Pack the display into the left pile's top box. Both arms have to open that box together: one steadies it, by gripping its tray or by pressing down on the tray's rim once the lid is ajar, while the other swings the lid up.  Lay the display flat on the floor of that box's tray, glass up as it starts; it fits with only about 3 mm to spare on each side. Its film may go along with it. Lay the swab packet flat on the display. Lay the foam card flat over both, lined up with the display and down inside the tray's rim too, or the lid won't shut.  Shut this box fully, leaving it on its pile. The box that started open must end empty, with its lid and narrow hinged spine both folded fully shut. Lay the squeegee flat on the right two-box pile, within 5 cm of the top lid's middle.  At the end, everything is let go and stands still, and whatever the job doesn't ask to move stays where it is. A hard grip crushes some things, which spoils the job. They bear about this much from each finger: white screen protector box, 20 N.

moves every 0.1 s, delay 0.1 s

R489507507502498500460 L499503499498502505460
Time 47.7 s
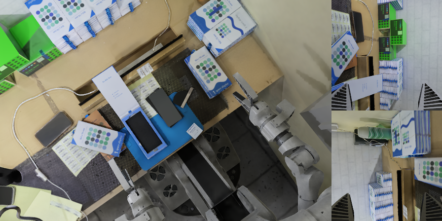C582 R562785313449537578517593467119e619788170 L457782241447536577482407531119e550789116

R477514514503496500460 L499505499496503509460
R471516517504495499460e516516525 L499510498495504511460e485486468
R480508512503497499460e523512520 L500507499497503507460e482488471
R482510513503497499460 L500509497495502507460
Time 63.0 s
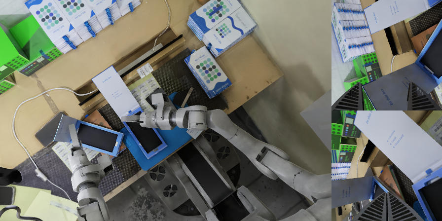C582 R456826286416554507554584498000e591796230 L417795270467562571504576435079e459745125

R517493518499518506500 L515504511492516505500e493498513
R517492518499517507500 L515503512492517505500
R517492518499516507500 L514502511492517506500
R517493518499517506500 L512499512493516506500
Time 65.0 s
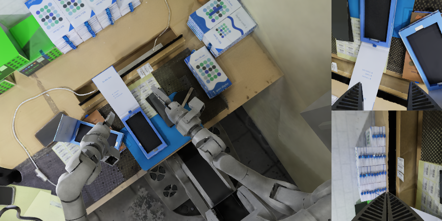C582 R488816317439535571518594470000e604799199 L441809283501589546427532439079e448736164

R527496513500506500500e509502499 L511498510496511504500
R532497515500507499500 L513503509494513504500e501477530
R527497513501506499500 L511501509495511503500e501474525
R527497512501506500500 L507491512497510504500
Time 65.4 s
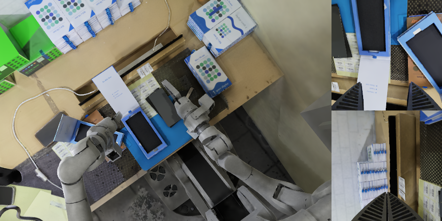C582 R499815322446535576517594469000e606799198 L447813285503593537417523450079e449731175

R532496515500507500500 L512497511495513505500
R526496512500506500500 L513500509495511503500
R526496511500506499500 L520503512496507502500e509481526
R532497514500507499500 L528509515495504502500e511481529
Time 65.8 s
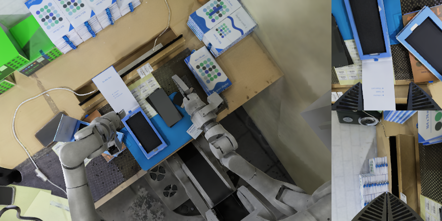C582 R510813327452535581515594468000e608799197 L451814287503595530409515461079e451725186

R524497511500505500500 L519499517498502502500
R520498508500504500500 L523500516499500501500
R522497510500505500500 L529509513497498501500
R525497511500505499500 L535513515496497500500e513491524
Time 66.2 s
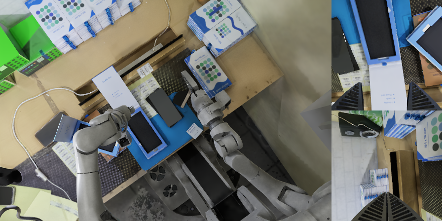C582 R519812331458535584513594467000e609799196 L459817292501597525408511462079e455721194

R516498507500503500500 L524507511e510486516
R516498507501504500500 L521499515500498501500
R520497509501505500500 L529505514499497501500
R523496511500505500500 L537512513497497500500
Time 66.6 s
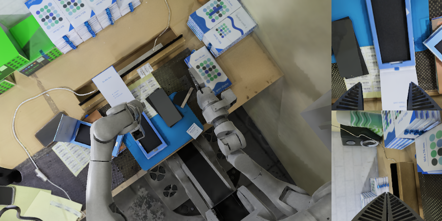C582 R526812334463535586512594467000e610799196 L469821296499598521410508458079e459718201

R515497507500503500500 L525509508497498500500e515490518
R514497506500503500500 L524509508497498500500e517487520
R518497508500504500500 L527503516499497501500
R522497510500505500500 L536508516498497500500
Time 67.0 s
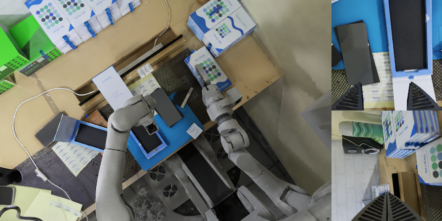C582 R532810337468535588511594467000e610799196 L479826299498599516411505454079e466717209

R514498506500503500500 L524508508
R514498505500503500500 L523512506497498500500e523493520
R518498507500504499500 L525517507496497501500e532494525
R519498508500504499500 L528510515498497501500
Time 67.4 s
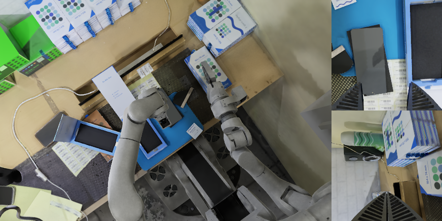C582 R539810340472535589510594467000e611799196 L489832301496599511413502451079e474718217

R514498506501503500500 L520514510
R510497505e497499496 L510519503
R508498504500502500500e496499497 L504518501499499500500e515503508
R505498502 L504514500e515500508
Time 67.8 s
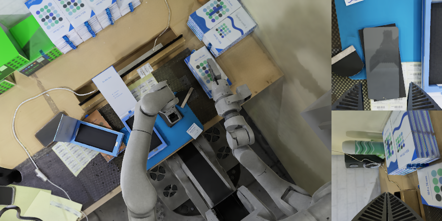C582 R544809342476535591509594467000e610799196 L495838304495599509414501449079e483719222

R504498502 L504506504
R504497502 L504505504
R503498502500501501500 L503506502500499500500
R503499501 L502507501
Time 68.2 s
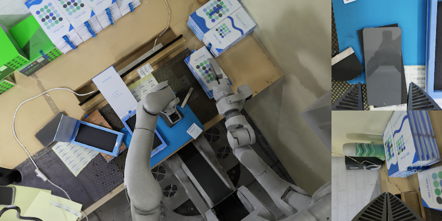C582 R545809343476535591509594466000e610799196 L496841304495599509414501448079e486720224

R503500501 L501506501
R503500502 L502506500e510500505
R503499502 L502506500e510500505
R503499501 L503500505500500500500
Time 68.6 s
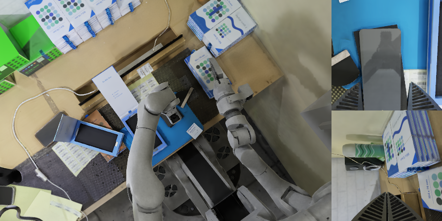C582 R546809343477535591509594466000e610799196 L496845304495600508415500448079e488721225

R502499501 L503500503
R501499500 L504501500
L503501499
L503501499
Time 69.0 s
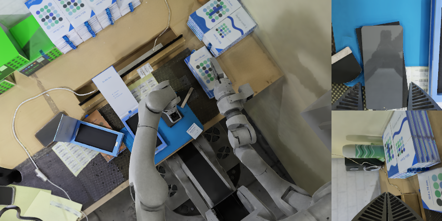C582 R546809343477535591508594466000e610799196 L496844305494599508415500448079e490720226

L503501499
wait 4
L501503503501499500500
L501505505501498501500
L501506505
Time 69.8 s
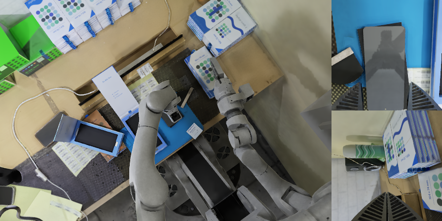C582 R546809343477535591508594466000e610799196 L497845305495599509415500447079e491721227

L499503503
L498503501e498499499
L497504500e498500499
L498504500e498499499
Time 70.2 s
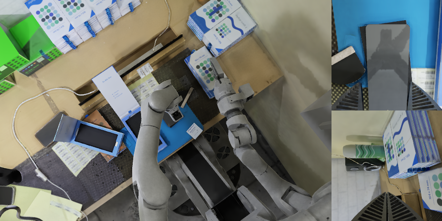C582 R546809343477535591508594466000e610799196 L497847306494599509416500446079e493722227

L498504500
L499505501e499499500
L499504501
L498501501e498496499
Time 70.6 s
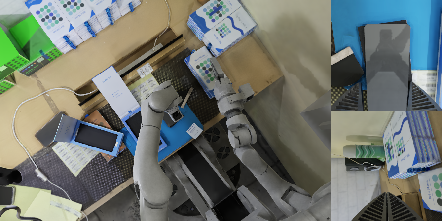C582 R546809343477535591508594466000e610799196 L497849306494599509416500446079e493724227

L498500501e497495499
L498500500e497495499
L498499500e496495499
L498499501
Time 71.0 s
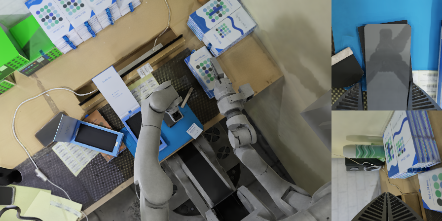C582 R546809343477535591508594466000e610799196 L497849306494599509415500447079e494724228

L498499501
Le497496499
Le496496499
L499501500e494499498
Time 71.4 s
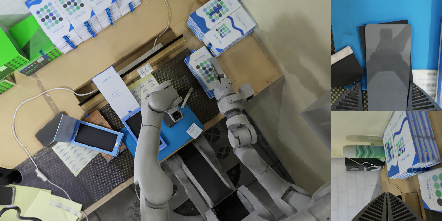C582 R546809343477535591508594466000e610799196 L497849306494599509416500446079e494724228

L499502499e495499498
L499502498e496497499
Le496496499
Le496496499
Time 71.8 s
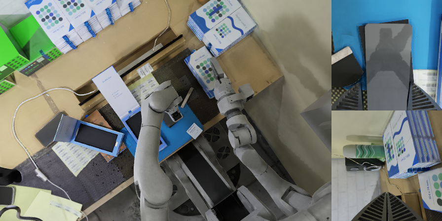C582 R546809343477535591508594466000e610799196 L497849306494599509415500447079e493724227

Le496496499
L500500500501500500495e494498498
L500500500501500500495e494498498
L500499501501500500495
L501499501500500500495
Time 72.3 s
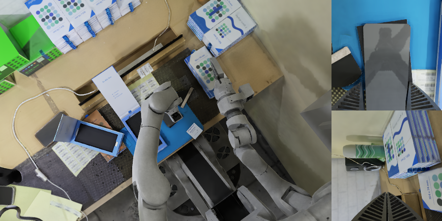C582 R546809343477535591508594466000e610799196 L496849306493599509415499447075e492724227

L501500501500500499495
L502500501500500499495
L503500501500500499495
L502500501500500500495
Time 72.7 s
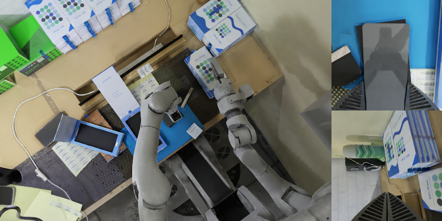C582 R546809343477535591508594466000e610799196 L496849306493599509416499446070e492724227

L502500500
L502500500500500500507
L502500500
hold
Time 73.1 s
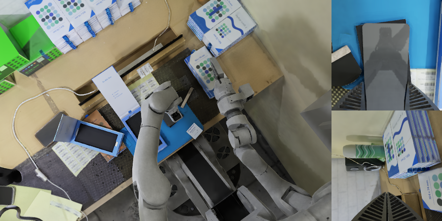C582 R546809343477535591508594466000e610799196 L496849306493599509416499446069e492724227

hold
L501488500
L500476500
L486474494501495500500
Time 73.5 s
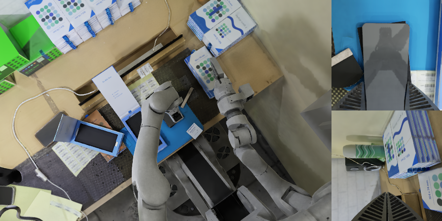C582 R546809343477535591508594466000e610799196 L497847305494599509415499447069e490722226

L473478487502491501500
L476486490501493501500
L476490489501492501500e483484488
L472493484501490501500e480483485
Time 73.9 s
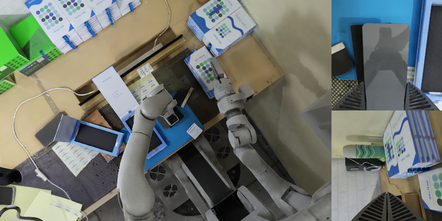C582 R546809343477535591508594466000e610799196 L490840301493599509420499439069e480717221

L466490485502489502500
L477492491502493501500
L476494488501492501500
L470495484501490501500
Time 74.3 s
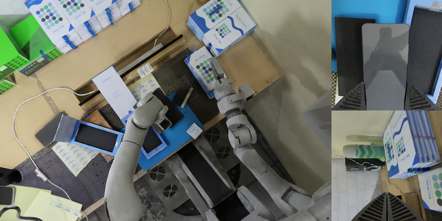C582 R546809343477535591508594466000e610799196 L480838295490599509428499430069e473712215

L465495482501489501500e486486484
L476495488500492501500e494487492
L477491495502493501500
L472494489502492501500
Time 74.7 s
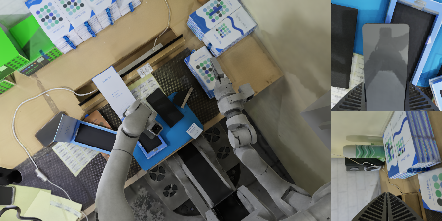C582 R546809343477535591508594466000e610799196 L470838289488599508437499422069e468708210

L465496484501490501500
L477497491501493501500
L476498491501494501500e497492494
L470498488500492501500e496492492
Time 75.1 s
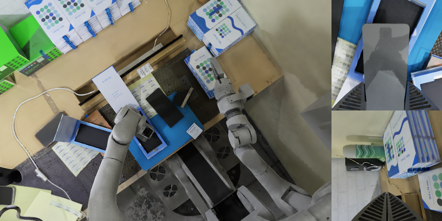C582 R546809343477535591508594466000e610799196 L459837283486599507446499416069e463707205

L464494490502491501500
L476496494501494501500
L475498492501494501500
L468499490501492501500
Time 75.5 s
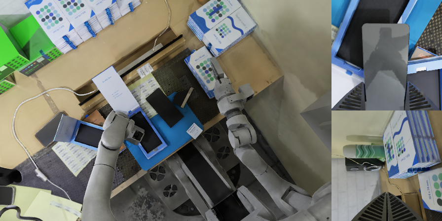C582 R546809343477535591508594466000e610799196 L449837279485599506454499411069e461706202

L462499487501491501500
L475499493501494501500
L476501492501495500500
L472502491501495500500e499499498
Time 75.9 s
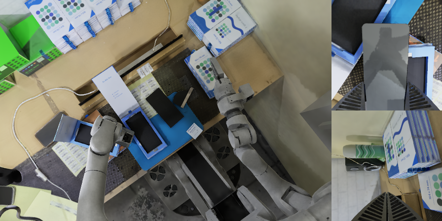C582 R546809343477535591508594466000e610799196 L438837275483598506463499407069e459706199

L471503490500494501500e499500499
L479497497501496501500
L485500498
L485503496
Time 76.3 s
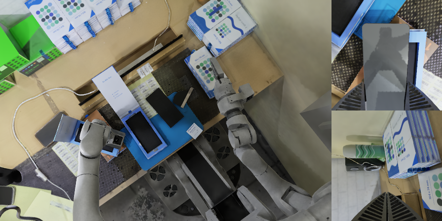C582 R546809343477535591508594466000e610799196 L428838272482598505469499405069e458707198

L486503497
L488502497
L490502497
L491501498
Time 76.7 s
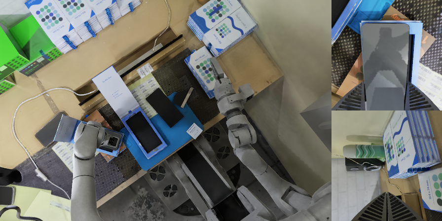C582 R546809343477535591508594466000e610799196 L424839270483598505469499405069e458708198

L492501498
L493501499
L493501499
L493501499
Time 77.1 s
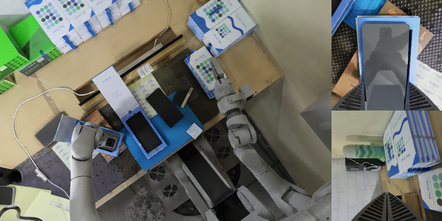C582 R546809343477535591508594466000e610799196 L422840270483598505469499405069e458709198

L494500499
L496500500
L497500500
L498500500
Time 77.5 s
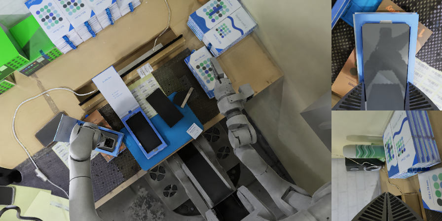C582 R546809343477535591508594466000e610799196 L421840269483598505469499405069e458709198

L498499501
L498499501
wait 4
L497501501
L495502501500499500500
L497502500
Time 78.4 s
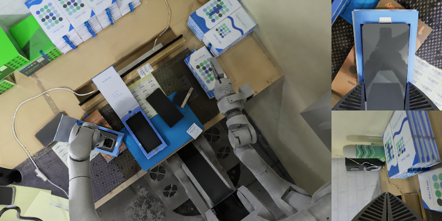C582 R546809343477535591508594466000e610799196 L419840269482598505469499405069e458709198

L501503501
L502504501
L502505501
L502505500
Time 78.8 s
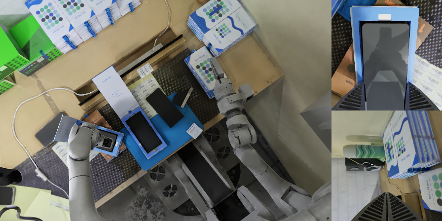C582 R546809343477535591508594466000e610799196 L419841269482598505470499405069e458710199

L502504500
L502502500
hold
hold
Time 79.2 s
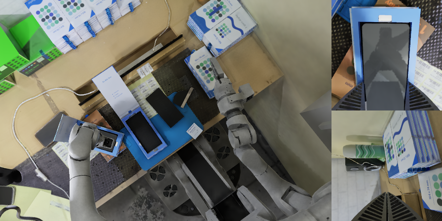C582 R546809343477535591508594466000e610799196 L419842269482598505470499405069e458711199

hold
hold
L500500500500500500517
L500500500500500500517
L500500500500500500511
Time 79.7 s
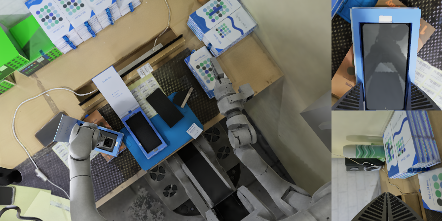C582 R546809343477535591508594466000e610799196 L419843269482598505470499405079e458711199

hold
hold
hold
L513491501500500500495
L525481501500501500495
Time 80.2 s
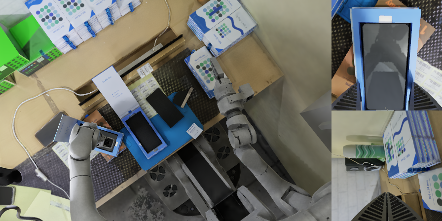C582 R546809343477535591508594466000e610799196 L420842269482598505470499405085e458710199

L533483502500502499491
L535491502500503498491
L536495501499504498491
L524496500499503499491
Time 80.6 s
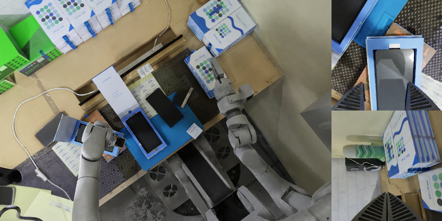C582 R546809343477535591508594466000e610799196 L433838270484598506466500406071e457705196

L525497500499503499491
L532497501499503498492
L538496501499504498500
L525496501499503499500
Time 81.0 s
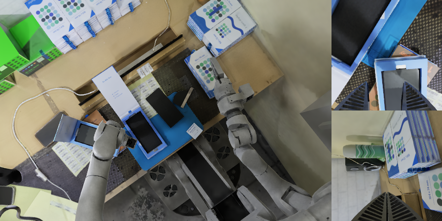C582 R546809343477535591508594466000e610799196 L445837271486599505461499408058e458703196

L526497501499503498500
L533497502499503498500
L538496502499504498500e509489509
L526497501499503499500e509489508
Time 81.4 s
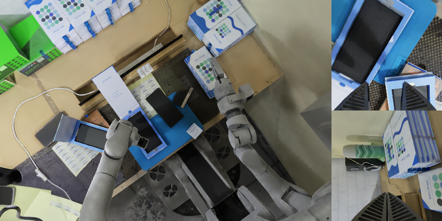C582 R546809343477535591508594466000e610799196 L457836271488599505457499410057e459701197

L525496503500504499500
L533498502499504498500
L539498502499504498500
L526499501499503499500
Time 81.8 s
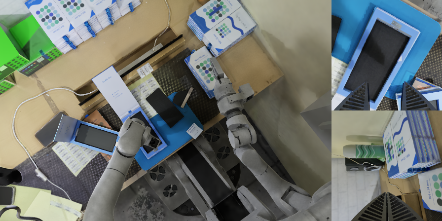C582 R546809343477535591508594466000e610799196 L469835272490599505452499412057e462699200

L526500500499503499500
L533501500499503498500
L539502499498504498500e513495514
L526502498498503499500e512494512
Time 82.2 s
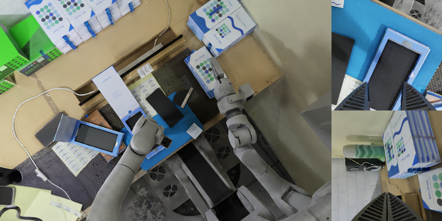C582 R546809343477535591508594466000e610799196 L481835273492600504448500415057e465698203

L526501502500503499500
L532502502500503499500
L539503502499504498500
L527503500499503498500
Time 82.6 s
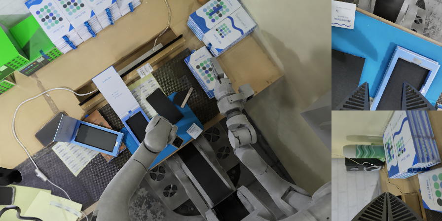C582 R546809343477535591508594466000e610799196 L493835274493600504444500417057e469697208

L527503499499502499500
L534503500499503499500e515500514
L539504499498504498500
L527503500499503498500
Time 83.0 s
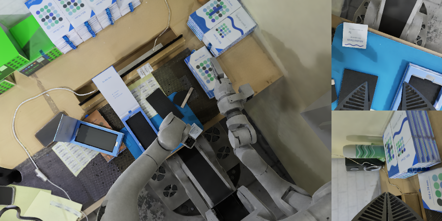C582 R546809343477535591508594466000e610799196 L505836274495600503440500420057e474698212

L526503500499502499500
L532504501499503499500
L534504500499503498500
L526504499498502499500
